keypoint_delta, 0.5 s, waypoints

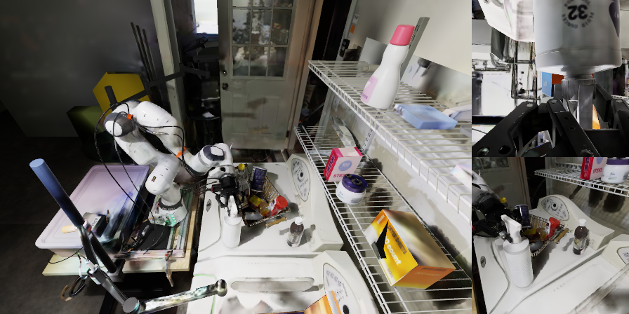R -10 777 585, 18 35 -92, 98 0 20, 33. Camera 1004, 0 63 78, 100 0 0

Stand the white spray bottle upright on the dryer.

R498502501473501496527501507
